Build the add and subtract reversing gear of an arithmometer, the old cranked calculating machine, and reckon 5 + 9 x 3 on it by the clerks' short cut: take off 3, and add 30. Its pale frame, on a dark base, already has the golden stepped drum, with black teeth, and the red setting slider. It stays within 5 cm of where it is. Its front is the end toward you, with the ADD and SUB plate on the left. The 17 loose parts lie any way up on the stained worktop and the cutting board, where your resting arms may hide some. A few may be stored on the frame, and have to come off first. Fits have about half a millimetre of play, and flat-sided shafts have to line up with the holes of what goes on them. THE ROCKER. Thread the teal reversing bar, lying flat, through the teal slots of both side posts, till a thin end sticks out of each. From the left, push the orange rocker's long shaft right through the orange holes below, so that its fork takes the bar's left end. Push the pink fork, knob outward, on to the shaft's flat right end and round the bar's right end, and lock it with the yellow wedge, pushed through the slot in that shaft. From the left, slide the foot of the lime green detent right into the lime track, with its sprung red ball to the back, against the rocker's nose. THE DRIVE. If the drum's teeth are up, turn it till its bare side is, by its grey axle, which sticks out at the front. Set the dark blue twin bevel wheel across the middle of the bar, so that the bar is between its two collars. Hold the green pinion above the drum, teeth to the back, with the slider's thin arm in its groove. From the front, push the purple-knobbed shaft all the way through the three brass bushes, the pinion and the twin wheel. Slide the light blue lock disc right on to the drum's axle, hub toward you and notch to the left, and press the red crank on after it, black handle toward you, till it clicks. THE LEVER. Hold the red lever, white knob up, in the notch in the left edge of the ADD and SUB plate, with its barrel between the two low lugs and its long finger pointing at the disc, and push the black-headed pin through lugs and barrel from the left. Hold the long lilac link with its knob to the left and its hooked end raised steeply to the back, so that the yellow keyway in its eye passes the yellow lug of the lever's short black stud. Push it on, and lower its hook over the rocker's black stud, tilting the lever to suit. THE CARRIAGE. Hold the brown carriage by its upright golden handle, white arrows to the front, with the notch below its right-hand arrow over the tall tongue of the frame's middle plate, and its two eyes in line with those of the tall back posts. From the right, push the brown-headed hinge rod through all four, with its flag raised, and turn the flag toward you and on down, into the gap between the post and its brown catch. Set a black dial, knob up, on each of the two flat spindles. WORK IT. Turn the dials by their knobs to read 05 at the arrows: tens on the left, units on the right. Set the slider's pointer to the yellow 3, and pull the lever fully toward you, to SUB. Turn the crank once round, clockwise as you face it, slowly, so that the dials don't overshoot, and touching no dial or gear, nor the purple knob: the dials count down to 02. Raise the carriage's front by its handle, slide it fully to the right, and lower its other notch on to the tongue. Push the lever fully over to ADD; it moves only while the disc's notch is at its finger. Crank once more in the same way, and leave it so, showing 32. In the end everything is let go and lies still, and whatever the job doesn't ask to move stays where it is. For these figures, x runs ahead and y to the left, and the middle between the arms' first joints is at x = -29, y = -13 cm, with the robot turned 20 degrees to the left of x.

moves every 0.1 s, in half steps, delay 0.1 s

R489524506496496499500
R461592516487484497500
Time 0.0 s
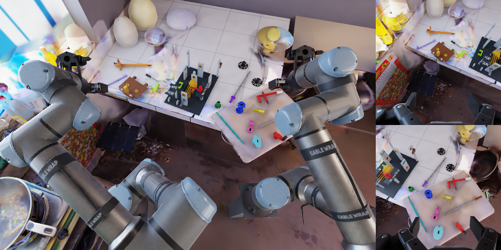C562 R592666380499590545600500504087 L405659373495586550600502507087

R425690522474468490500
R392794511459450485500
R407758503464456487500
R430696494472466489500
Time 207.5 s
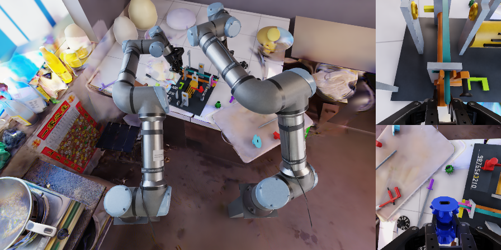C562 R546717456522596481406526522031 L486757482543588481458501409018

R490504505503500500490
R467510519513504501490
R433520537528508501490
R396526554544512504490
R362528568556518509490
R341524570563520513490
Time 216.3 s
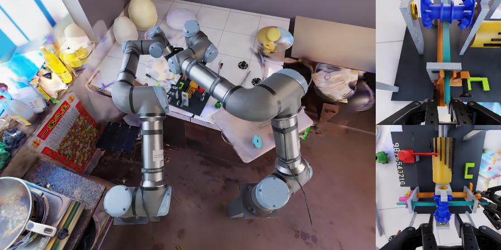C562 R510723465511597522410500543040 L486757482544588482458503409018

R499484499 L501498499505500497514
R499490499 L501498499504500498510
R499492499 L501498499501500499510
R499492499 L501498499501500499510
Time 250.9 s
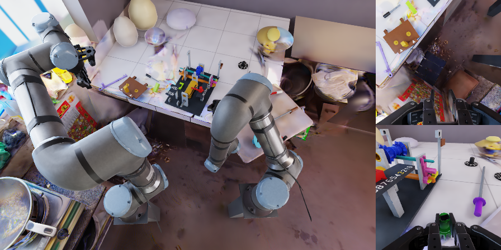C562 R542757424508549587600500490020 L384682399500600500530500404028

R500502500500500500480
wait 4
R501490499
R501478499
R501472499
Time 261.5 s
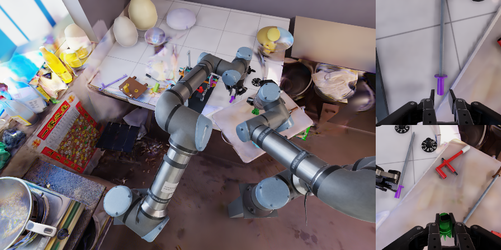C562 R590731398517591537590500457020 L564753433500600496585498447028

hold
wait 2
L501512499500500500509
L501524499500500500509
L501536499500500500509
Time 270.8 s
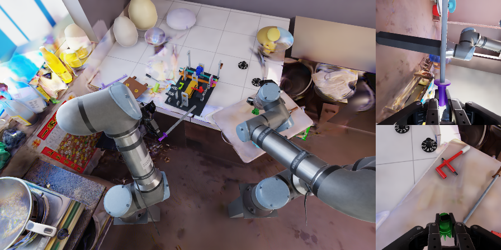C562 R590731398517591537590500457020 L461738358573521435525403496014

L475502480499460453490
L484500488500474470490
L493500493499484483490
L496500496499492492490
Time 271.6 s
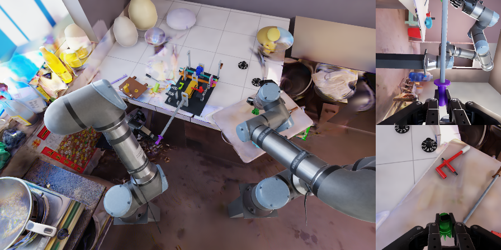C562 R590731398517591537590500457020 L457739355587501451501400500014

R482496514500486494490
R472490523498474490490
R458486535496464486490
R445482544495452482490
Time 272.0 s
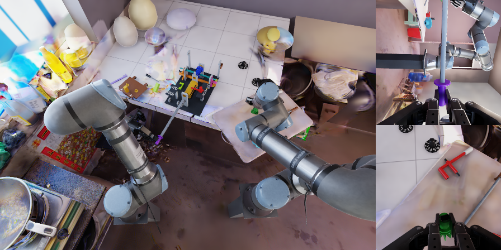C562 R588731400517591537592498462020 L457739355587501451501400500014

R432480552493442478490
R420478557493432472490
R407476562492424469490
R396474566492418466490
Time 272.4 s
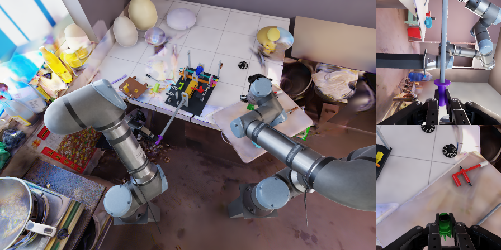C562 R582729405517591539597491480020 L457739354587501451501400500014

R385472569492412464490
R375472571492406461490
R367472569492402458490
R360474568492400458490
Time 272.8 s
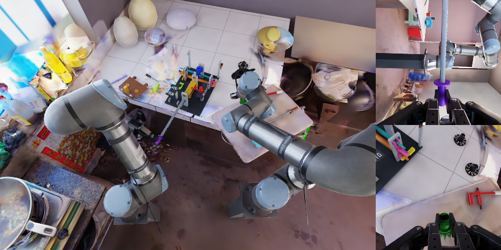C562 R568725414515590542595475519020 L457739355587501451501400500014

R352474564492398455490
R348476560493398454490
R346478556493398454490
R344480549494400455490
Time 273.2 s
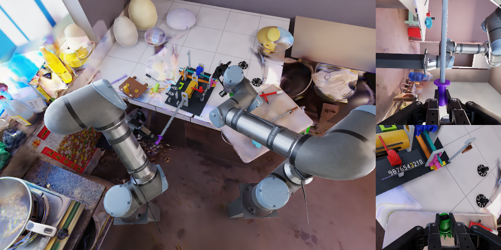C562 R551722422513588545573461556020 L457739355587501451501400500014

R345482545494402455490
R348484539496406456490
R353486533497410458490
R360488525499416459490
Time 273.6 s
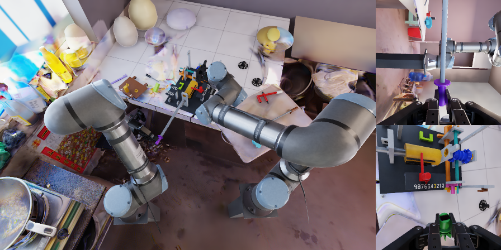C562 R532719427510587548536452580020 L457739355587501451501400500014

R369490521499422462490
R382492516499430465490
R396494512498438469490
R410496508500448473490
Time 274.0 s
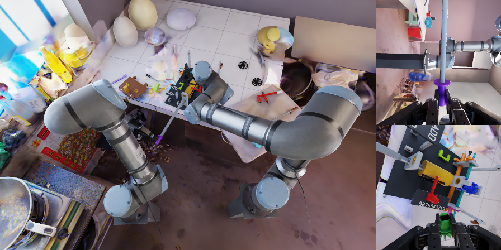C562 R516718430508586550500449586020 L457739355587501451501400500014

R428498506500460479490
R448498505500470484490
R466500502501482490490
R480500501500490494490
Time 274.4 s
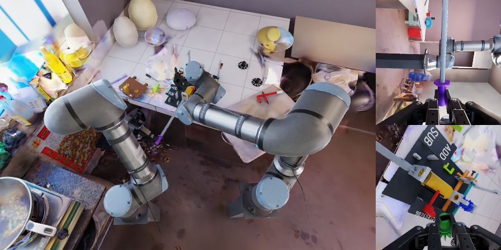C562 R507717431507585552479450584020 L457739355587501451501400500014

R489500501500494497490
R494502500
hold
hold
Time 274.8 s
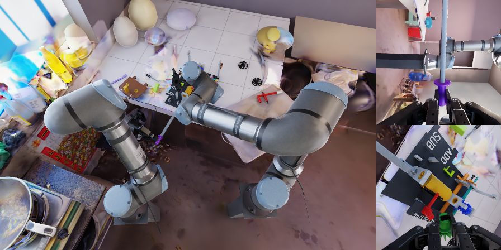C562 R506717431506585552476451584020 L457739355587501451501400500014

hold
R496502502500498497490
R492506503500490494490
R486512506499478489490
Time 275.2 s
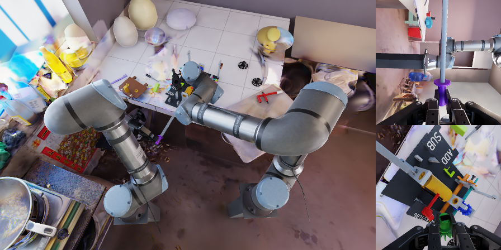C562 R505718431506585552475451583020 L457739355587501451501400500014

R479520508500464482490
R471528512501452474490
R464536513501440469490
R460542512501432463490
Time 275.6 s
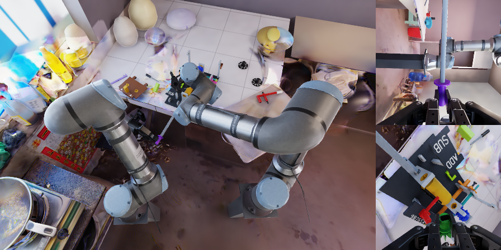C562 R503720432505585553461453579020 L457739355587501451501400500014

R460546512502428459490
R460546512502426459490
R461544511503430460490
R465540509503436463490
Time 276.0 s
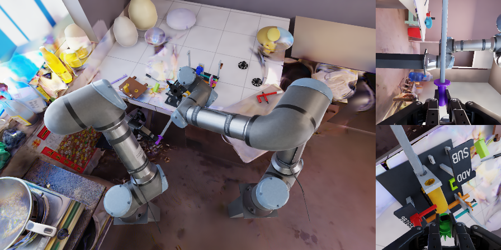C562 R497725434503584554433461563020 L457739355587501451501400500014

R472534507504446469490
R479526506501460477490
R489518503502474486490
R493512502499486492490
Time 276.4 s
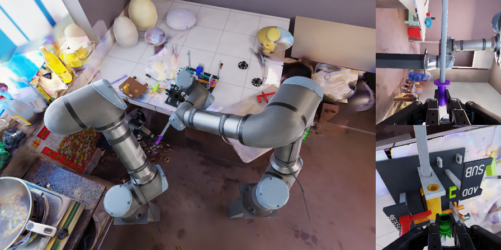C562 R494728435501583556417470546020 L457739355587501451501400500014

R497506500501492496490
R500504500
hold
hold
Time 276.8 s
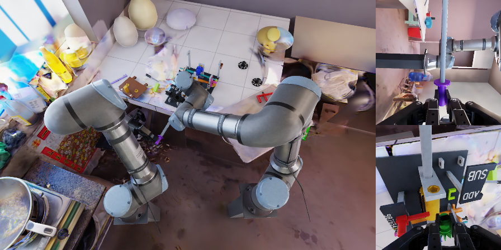C562 R493730435500583556413473540020 L457739355587501451501400500014

hold
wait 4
R500508503 L503502505499498499490
R503518505 L505502510498496496490
R503518505499502501490 L503502511
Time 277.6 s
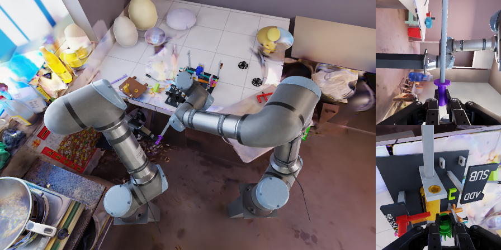C562 R493730435500583556412473540020 L457739355587501451501400500014

R505524507 L505500515498496496490
R505524507 L505500515497496495490
R505524507 L505500515498496496490
R505524507 L506500514
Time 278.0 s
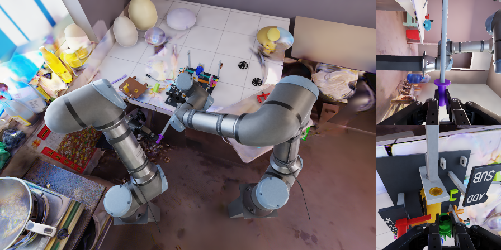C562 R493733436500583556413473541020 L458739356588499453499400501014

R505524507 L506500514
R505522507 L505500512
R503518505 L505502510
R502516504 L505502510
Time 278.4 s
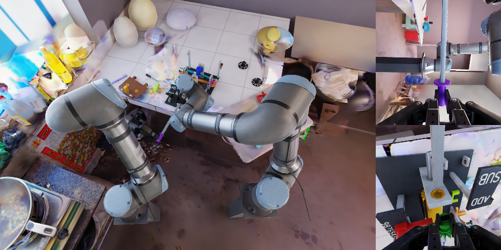C562 R494735436500583556413473541020 L459739358588498453498400501014

R503516503 L505500510
R503516503 L503500511
R501512501 L503500508
R501512501 L502500510
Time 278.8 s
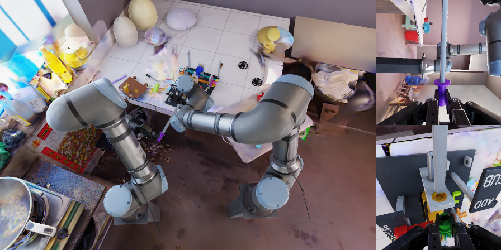C562 R494737437500583556413473541020 L459739359589498454498400501014

R501512501 L503500508
R501512501 L505500510
R501510501 L505500510
R501508501 L503500508
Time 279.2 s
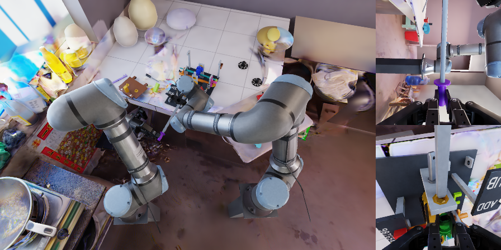C562 R494738437500583556413473541020 L460739360589498454498400501014

R501506501 L503500508
R503506500 L502500507
R503504500 L502500507
R504504498 L503500508
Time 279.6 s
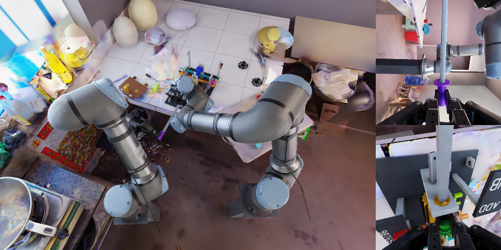C562 R494739437500583556413473541020 L460739361589498454498400501014

R504502498 L503500508
R504502498 L503500508
R504500498 L503500508
R504498498 L503500508
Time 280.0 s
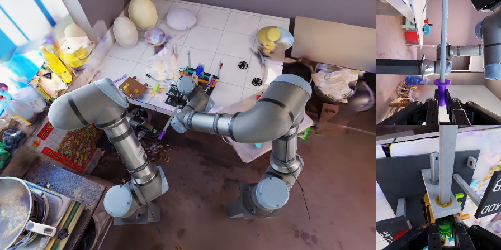C562 R495740437500583556413473541020 L460739362589498454498400501014

R505498497 L503500508
R505498497 L503500508
R505498497 L503500505
R507498498 L502500504
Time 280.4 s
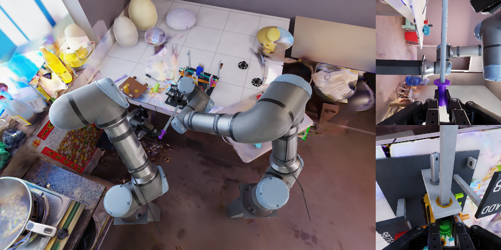C562 R495740437500583556413472541020 L461739362589498454498400501014

R506498500
R506498500
R506498500
R506498500
R506498500
R506498500
R506498500
R506498500
R506498500
R506498500
R506498500
R506498500
R506498500501504499490
R506498500
R504498498
R504498498
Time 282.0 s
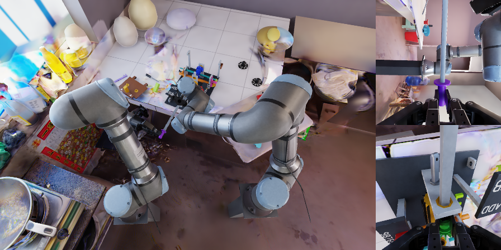C562 R495740437500583556413472541020 L461739363588498453498400501014

R505498497
R504498498
R506498500
R506498500
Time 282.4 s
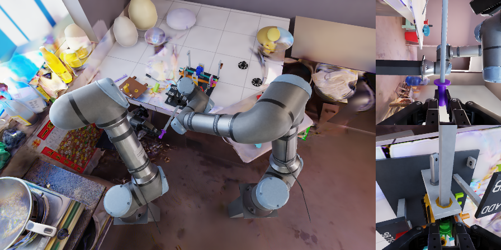C562 R495740436501582557413472542020 L461739363588498453498400501014

R506498500
R506498500
R506498500
R506498500
R506498500
R506498500
R506498500
R506498500
R506498500
R506498500
R506498500
R506498500
R507498501
R506498502
R507498501
R507498501
R506498500
R504498498
R504498498
R504498496
R504498496
R502498494
R504498498
R506498500
R507498501
R506498502
R506498502
R506498502
R506498502
R506498502
R506498502
R506498502
R506500502
R507500501
R507500501
R506500502
R507500501
R507500501
R507500501
R504500501
R501500501
hold
R499500501
R497500503
hold
